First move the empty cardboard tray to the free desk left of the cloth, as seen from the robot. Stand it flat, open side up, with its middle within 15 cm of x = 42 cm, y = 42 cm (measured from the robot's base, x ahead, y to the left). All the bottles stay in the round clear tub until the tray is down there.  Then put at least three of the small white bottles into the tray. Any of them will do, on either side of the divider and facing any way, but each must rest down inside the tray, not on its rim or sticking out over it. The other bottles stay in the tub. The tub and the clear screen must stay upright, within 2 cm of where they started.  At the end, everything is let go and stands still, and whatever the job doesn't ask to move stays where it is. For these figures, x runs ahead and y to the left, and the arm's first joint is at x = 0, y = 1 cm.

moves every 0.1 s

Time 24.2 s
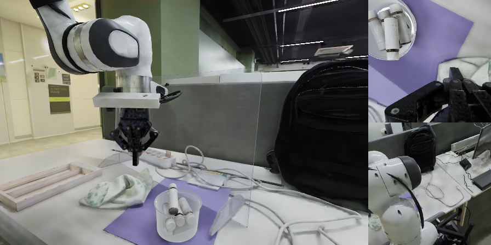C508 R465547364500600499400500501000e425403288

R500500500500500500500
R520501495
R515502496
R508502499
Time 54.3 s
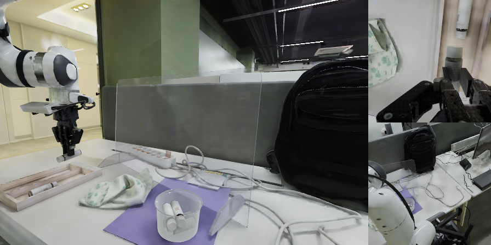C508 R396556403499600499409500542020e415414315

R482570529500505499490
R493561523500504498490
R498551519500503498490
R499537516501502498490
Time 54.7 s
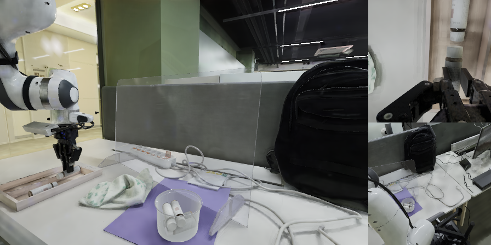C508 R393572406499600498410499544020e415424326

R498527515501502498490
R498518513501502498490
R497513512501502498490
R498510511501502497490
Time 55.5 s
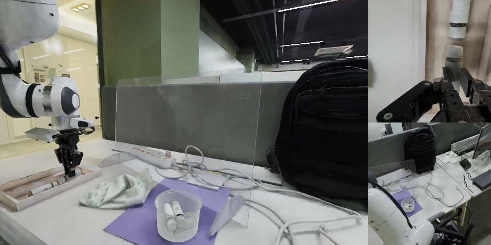C508 R393576408500600499410500544020e414428330

R499507506
R500504503
hold
hold
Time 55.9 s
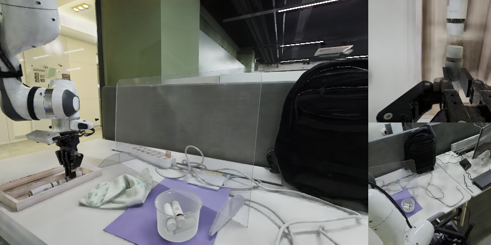C508 R393578410501600499411501545020e413429331

R501498499
R500498498
R500498498
R500498498
R500498498
R500498498
R500498498
R500498498
R500494498500500501514
R500490498500500501509
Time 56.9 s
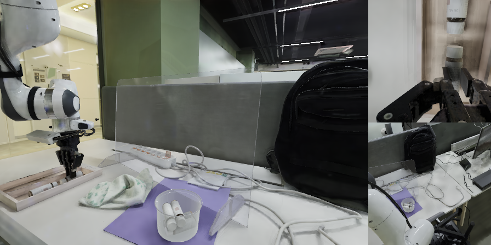C508 R393578410501600500411501545020e413429331

R500479498500500501509
R500470497500500501509
R504456492499499501500
R508445487498498501500
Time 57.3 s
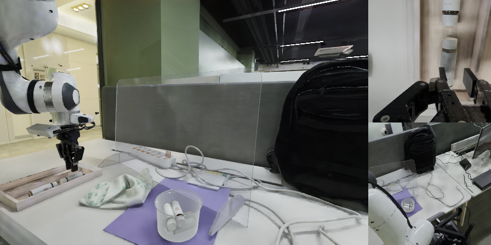C508 R393571412501600502411500545030e414425327

R524438476497495503500
R539435468497491504500
R557446457497488505500
R569457449498485506500
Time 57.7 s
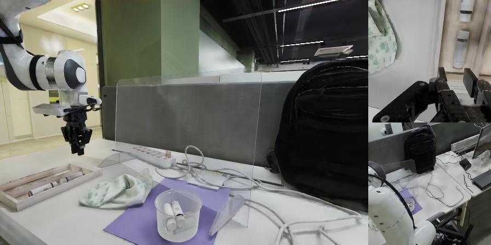C508 R404554408499600501408498539030e418415316

R575472443498483507500
R575483441499481507500
R574491442499480507500
R572495445500479508500
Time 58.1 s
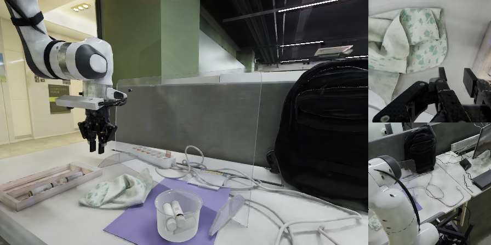C508 R429549393493600500403493522030e424408304

R570496447500478509500
R570496450500478509500
R571496452500478509500
R571496453501479509500
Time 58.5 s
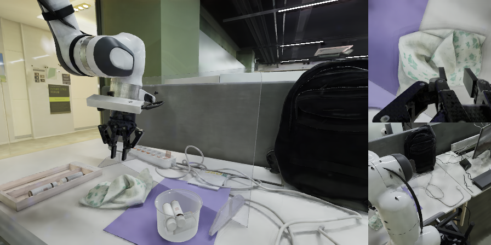C508 R453549379486599497401487502030e429407298

R570496455501480509500
R570496456501480509500
R569496461501482509500
R568496465502483508500
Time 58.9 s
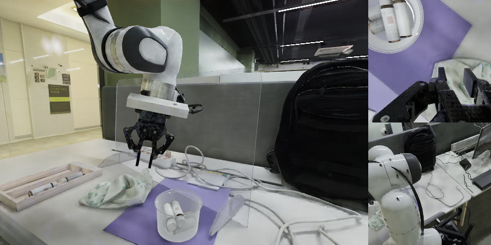C508 R475548364481598494403481485030e435407295

R563498471502486507500
R557501475501488506500
R546503481500490505500
R538504486500492505500
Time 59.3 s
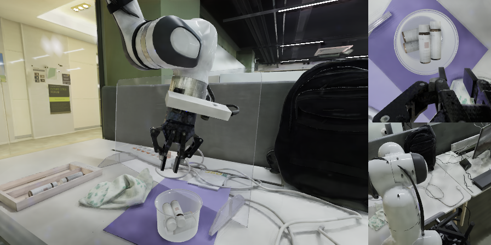C508 R492548355478597494406477476030e440408294

R524504494500494504500
R514504499500496503500
R506503502500497503500
R502502503500497503500
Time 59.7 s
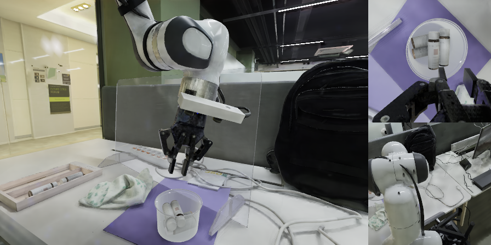C508 R496548353478597493406476475030e443409294

R502501502500497502500
R502501503500497502500
R502501502
R502501502
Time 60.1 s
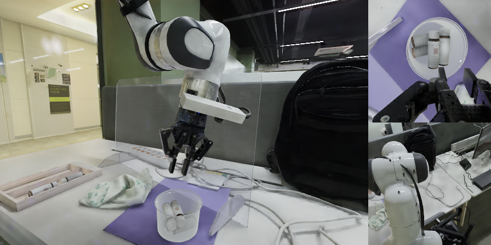C508 R496548353476597492407475473030e444409295

hold
hold
hold
hold
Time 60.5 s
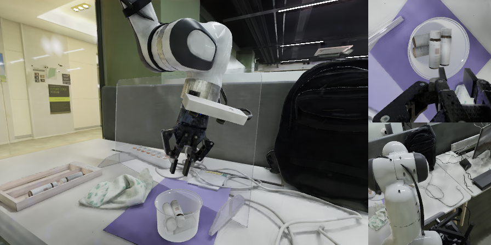C508 R497549354476597492407475472030e445410295

hold
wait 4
R500509496
R501518493
R502534490
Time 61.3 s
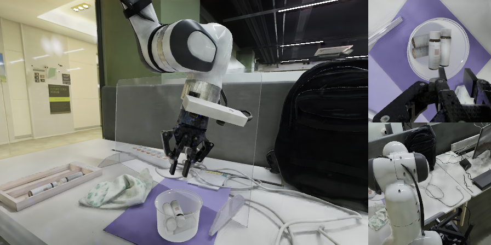C508 R496550353475596492408474472030e446411296

R503547488
R503554491
R503554494
R503545497
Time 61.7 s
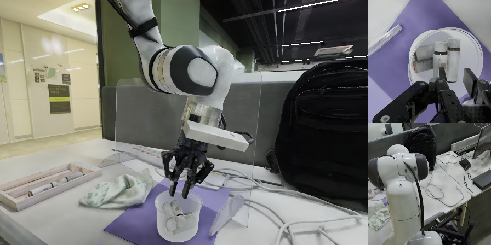C508 R496563350474596491408473473030e452415299

R503535499
R504524501
R505517502
R506510503
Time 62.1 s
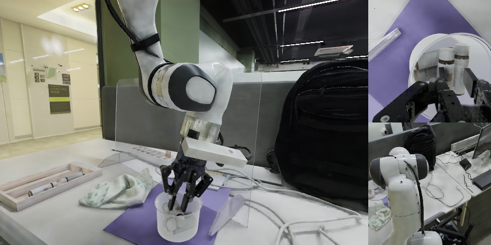C508 R496570349474596491408472473030e455418302

R506507503
R506505503
R505505503
R505505502
R505505502
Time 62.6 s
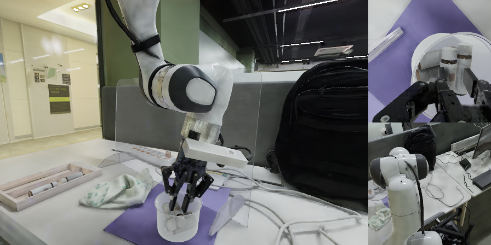C508 R497571350475596492408473472030e455419302

R503505501
R502503500
R501502500
hold
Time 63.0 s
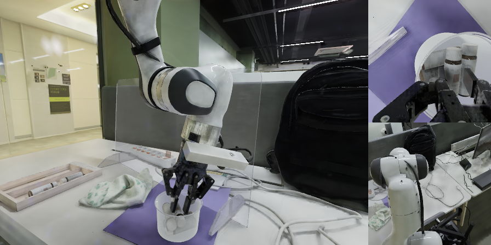C508 R497572350476597492407475472030e456419303

hold
hold
hold
hold
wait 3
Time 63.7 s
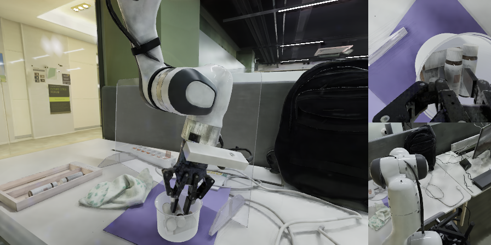C508 R497572350476597492407475472030e456419303

hold
hold
hold
R499499500501501500470
R499499500501501500470
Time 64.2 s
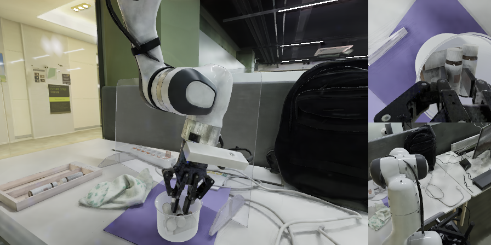C508 R497572350476597492407475472021e456419303

R499499500501501500473
R499499499500500501483
R496503497500500501495
R497503497
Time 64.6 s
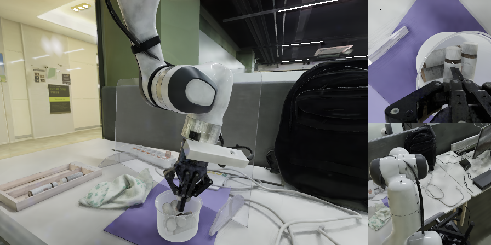C508 R498571351476597493407475473000e455419303

R498503498
R498503498
R498503498
R498503498
R498503498
R498503498
R498503498
R498503498
R498503498
R498503498
R498503498
R499503498
R499503498
R499503498
R498503498
R499503498
R499502498
R499502498
R498502498
R500502499
R501501499500500499500
R503501500
R505501500500500497500
R507501501501500496500
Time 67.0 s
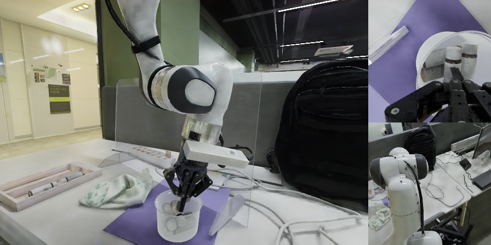C508 R498571351477597494407476472000e455419303

R508502501501500495500
R509501501501500495500
R509501501500500495500
R509501501500500495500
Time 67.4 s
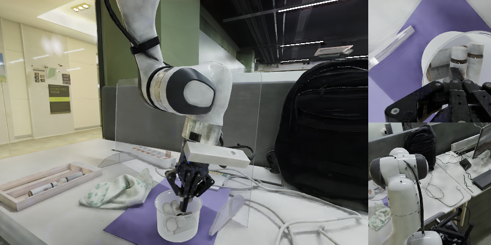C508 R500571351480598495406479472000e455419302

R509500501500499495500
R507500501500499496500
R506499501499499496500
R506495502499499497500
